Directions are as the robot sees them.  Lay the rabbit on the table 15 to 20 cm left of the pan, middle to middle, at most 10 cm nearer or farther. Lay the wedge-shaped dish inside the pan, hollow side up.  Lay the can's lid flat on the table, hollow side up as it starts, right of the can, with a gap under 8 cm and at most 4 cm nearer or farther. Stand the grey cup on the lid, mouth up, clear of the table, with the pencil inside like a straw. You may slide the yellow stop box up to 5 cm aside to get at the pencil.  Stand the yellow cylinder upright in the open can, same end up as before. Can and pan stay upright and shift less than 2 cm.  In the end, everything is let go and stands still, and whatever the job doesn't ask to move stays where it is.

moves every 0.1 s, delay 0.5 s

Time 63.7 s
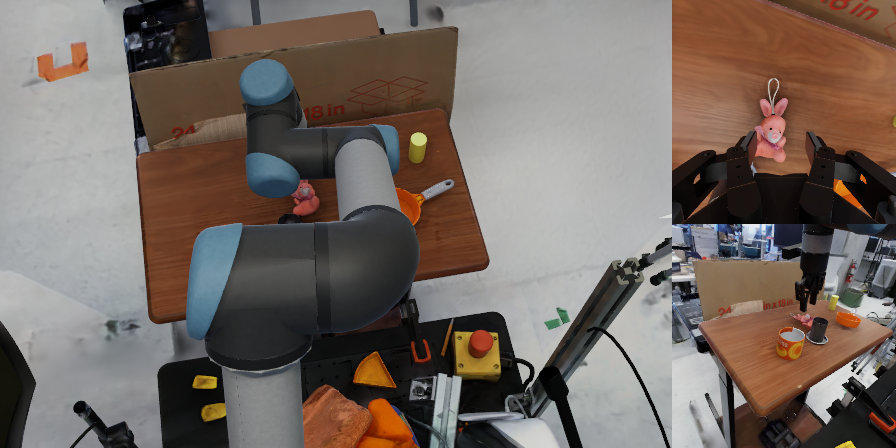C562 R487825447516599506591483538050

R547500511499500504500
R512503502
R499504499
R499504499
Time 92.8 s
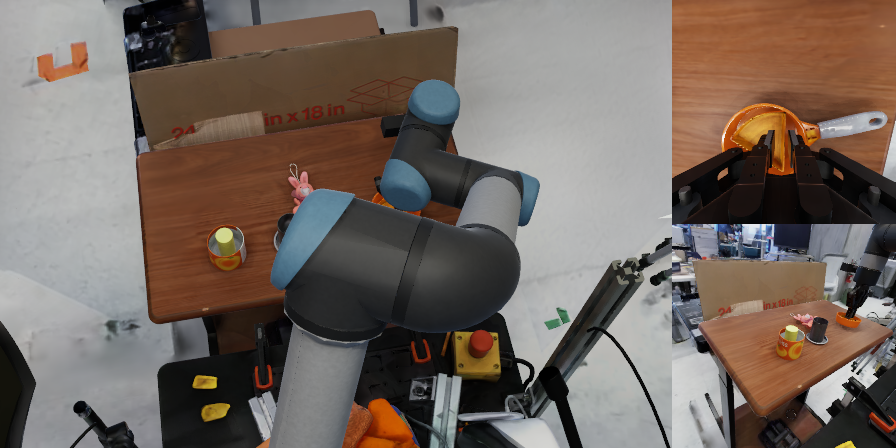C562 R530834437491600498598509520010

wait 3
R500495500
R500489500
R500481500
R501477500499500499500
R502479498497501499500
R503484496495503499500
R504486490489507498500
R506484486484509497500
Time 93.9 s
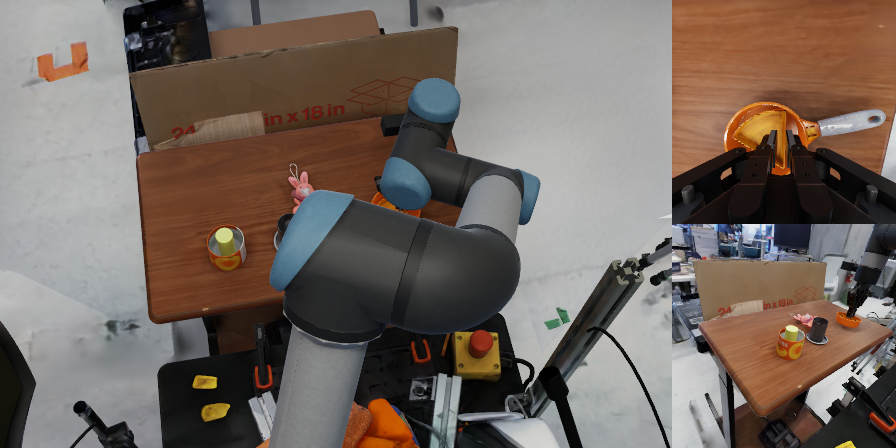C562 R530832436491600498598509520010

R507485485483509497513
R506487487485508498513
R504493493492505499512
R502496498497502499500
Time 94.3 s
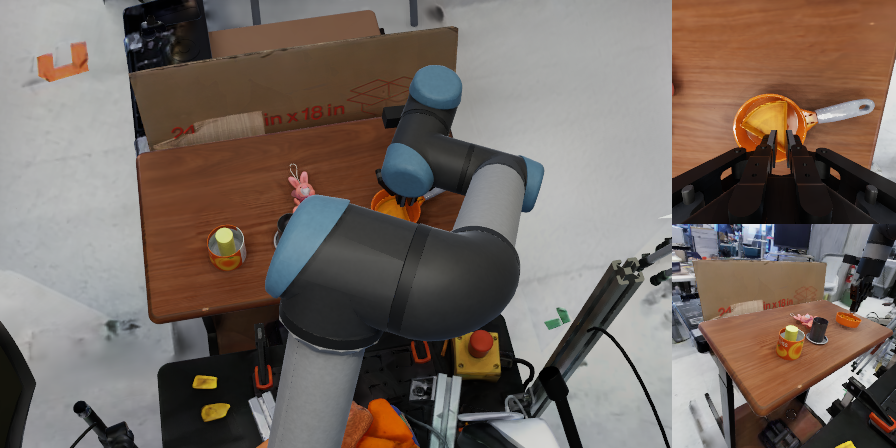C562 R531827434491599491598510516010

hold
R501498500
R501498500
R501498500
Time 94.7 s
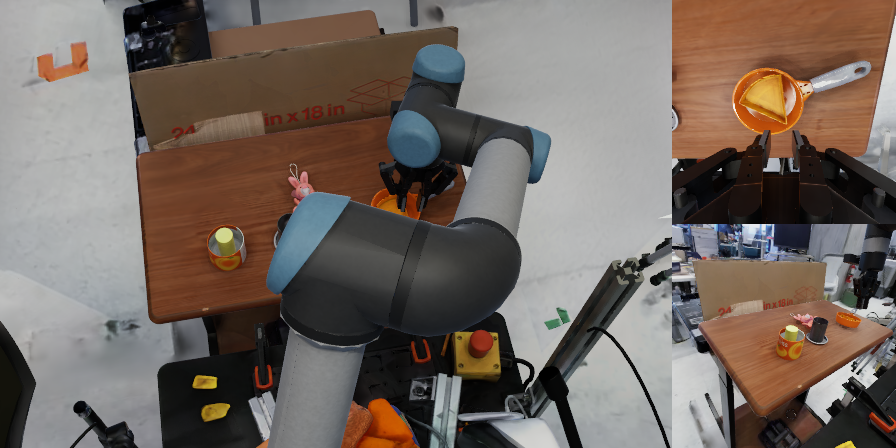C562 R532822429491596472599510503023

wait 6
R516511472491506499500
R544529409471518496500
R560535354453526494500
R540522391465519496500
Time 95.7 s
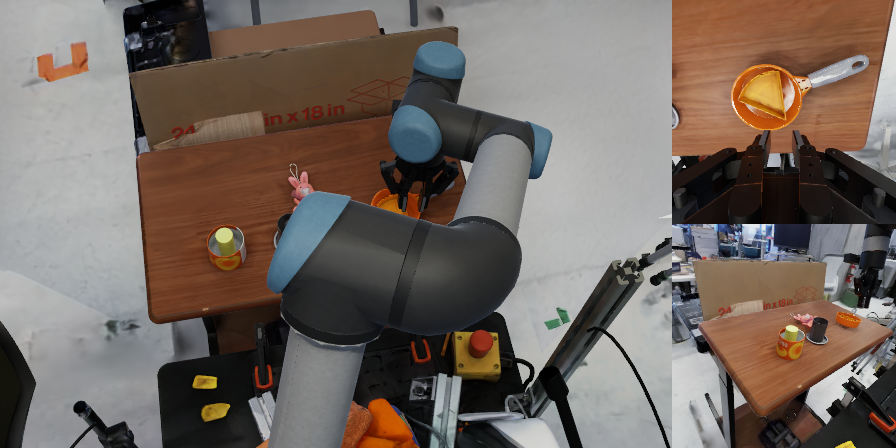C562 R533822429492596473599510504023

R521509426476511498500
R507503472491504500500
R505502479493503500500
hold
hold
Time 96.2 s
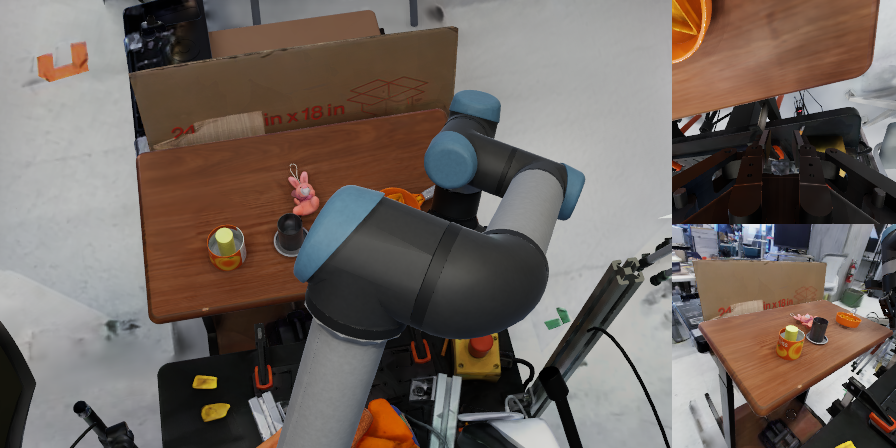C562 R547831390484577438597501477023

hold
hold
hold
hold
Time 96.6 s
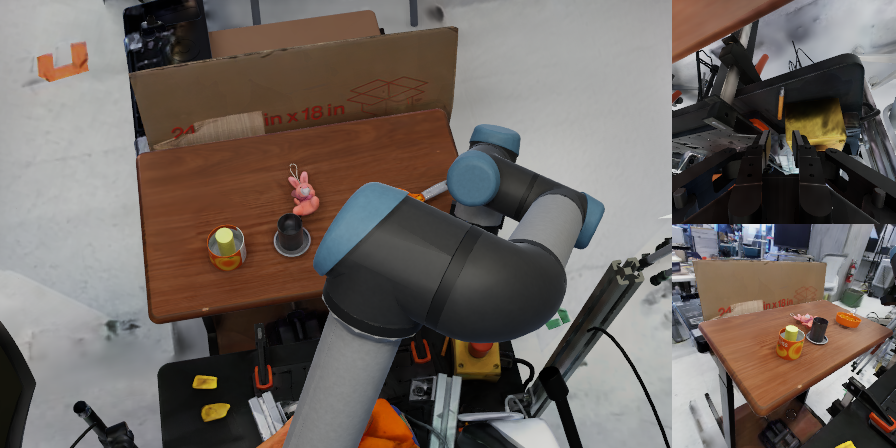C562 R548831383482571432596500473023

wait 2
R500502500500500500492
R500503500500500500492
R500503500500500500492
R500503499
R500503499
R500503499
R500503499
R500503499
R500503499
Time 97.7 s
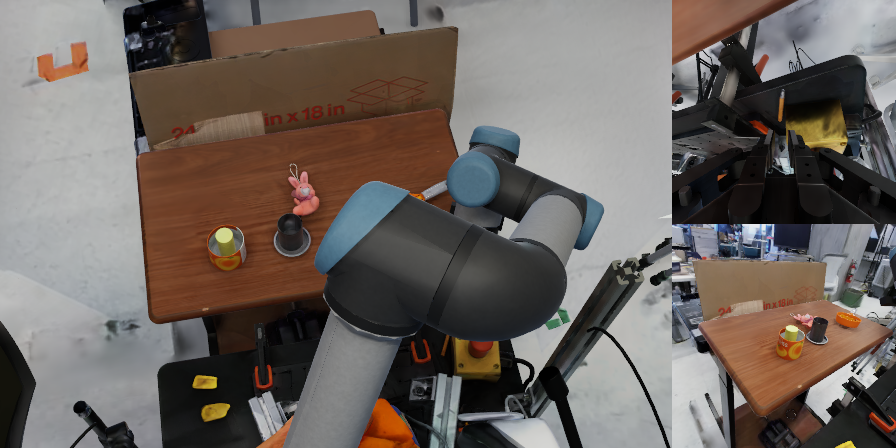C562 R549832383482571432596500473015

R500503499
R500504499
R500504499
R500504499
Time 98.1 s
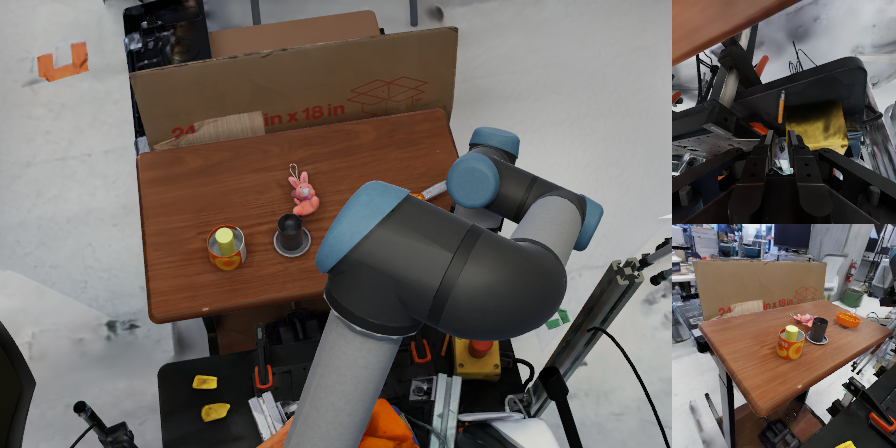C562 R548833383482571433596500473014

R500503499
R500504498
R500503498
R500503499
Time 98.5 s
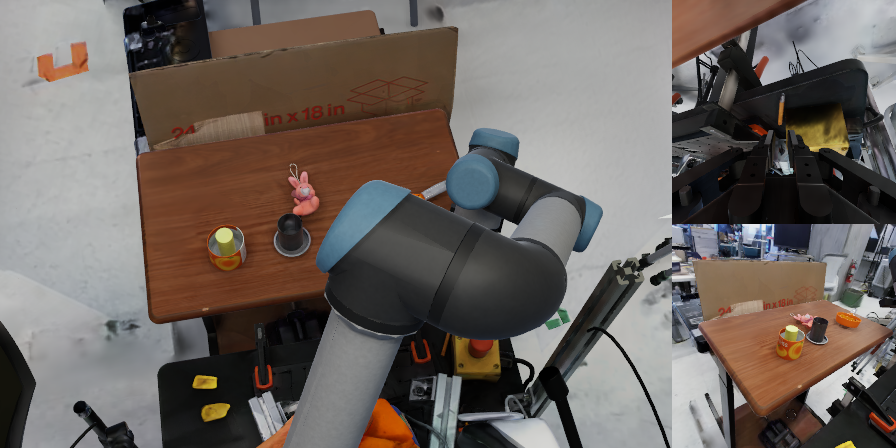C562 R549834383482571433596500473014

R500503499
R500504499
R500503499
R501503499
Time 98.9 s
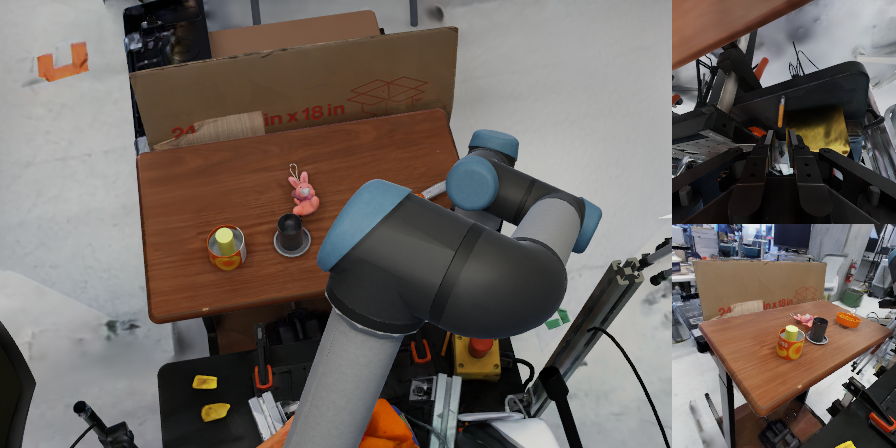C562 R548835383482571433596500473014

R500503499
R500504499
R500503499
R500503499
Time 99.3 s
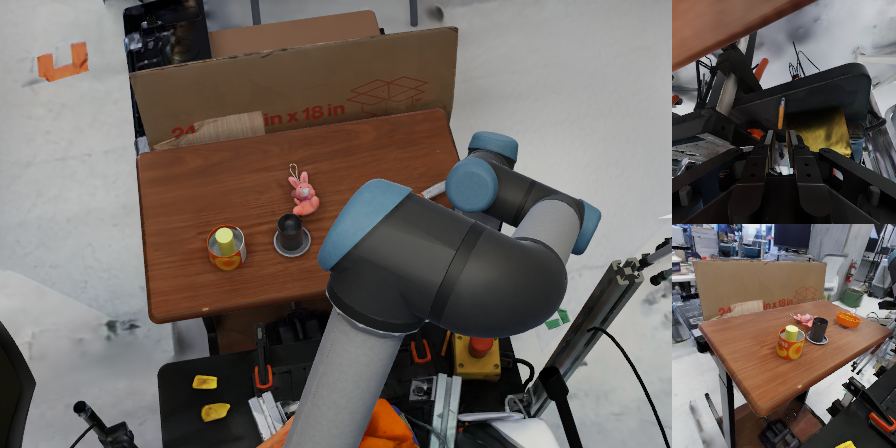C562 R548836383482571433596500473014

R500503499
R500504499
R500504499
R500504499
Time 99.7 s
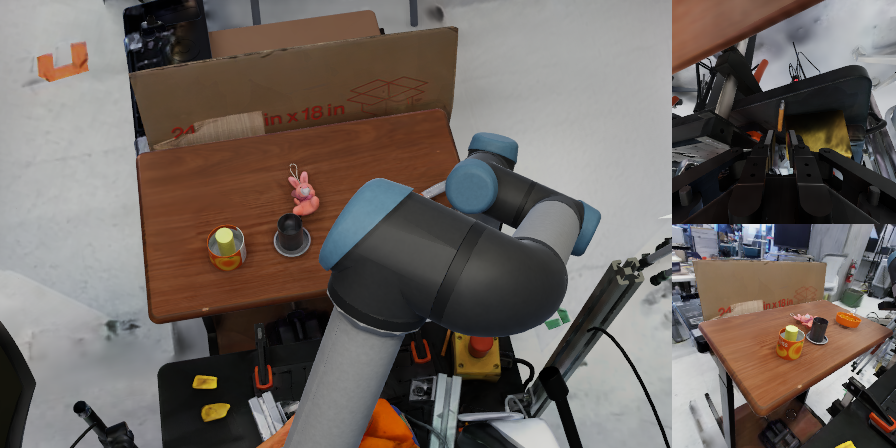C562 R549837383482571433596500473014

R500504499
R500504498
R500503498
R500502499
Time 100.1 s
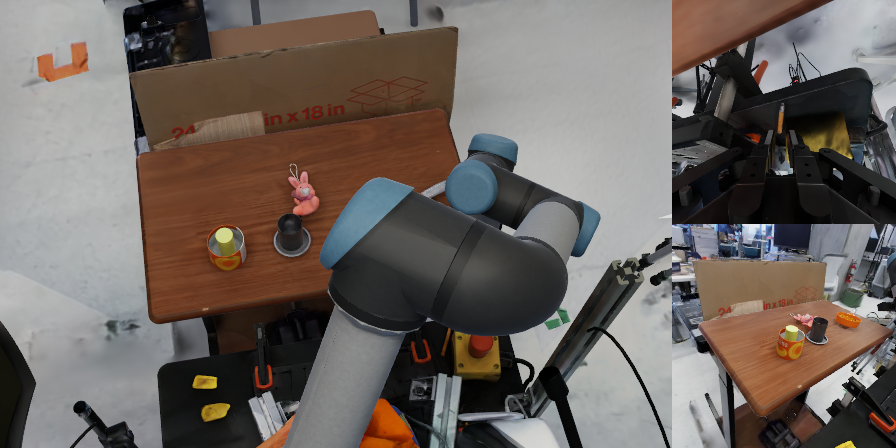C562 R549837383482572433596500473014

R500503499
R500503499
R500503499
R500503500
